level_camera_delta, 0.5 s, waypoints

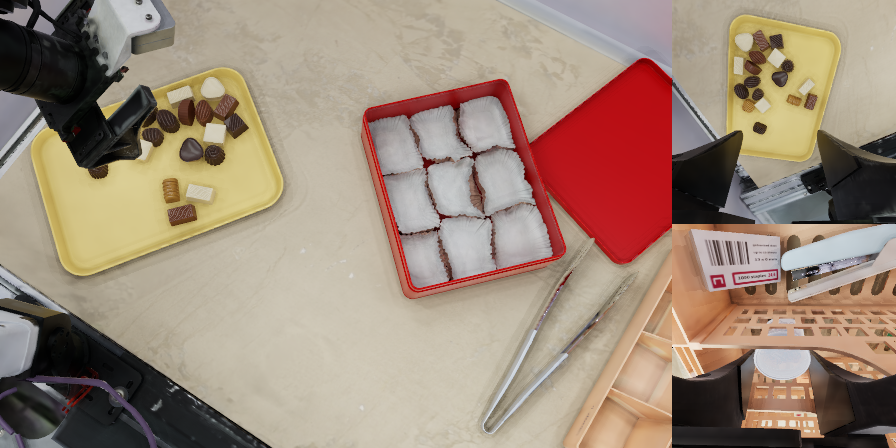R 488 694 25, 18 95 25, 82 0 -58, 58. L -239 572 280, 42 88 24, 52 -1 -85, 87. Camera 751, 0 96 27, 100 0 0

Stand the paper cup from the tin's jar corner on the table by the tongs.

R500485500500500500511 L500500500
